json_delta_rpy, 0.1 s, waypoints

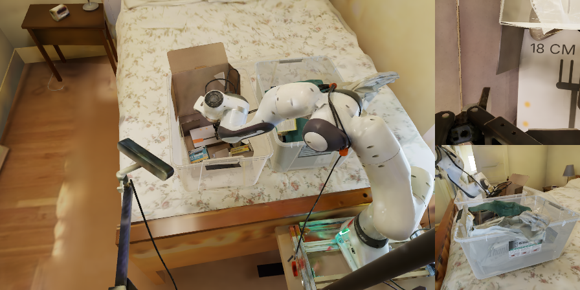R 583 509 24, 42 -4 -91, -89 -20 -40, 88. Camera -293 587 1103, 57 -6 -82, -10 -99 0

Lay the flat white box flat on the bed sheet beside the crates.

{"arm": {"position": {"x": -28.4, "y": -20.4, "z": -6.7}, "rotation": {"roll": -1.2, "pitch": 3.0, "yaw": 0.0}}}
